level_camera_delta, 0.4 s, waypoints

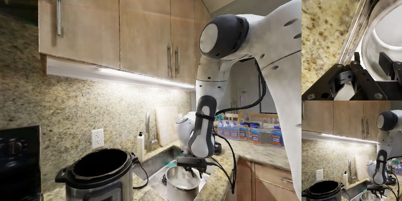R 254 425 603, 28 95 16, -88 19 44, 34. Camera 588, 0 -1 100, 100 2 0

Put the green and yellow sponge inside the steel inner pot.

R493461538485492512482
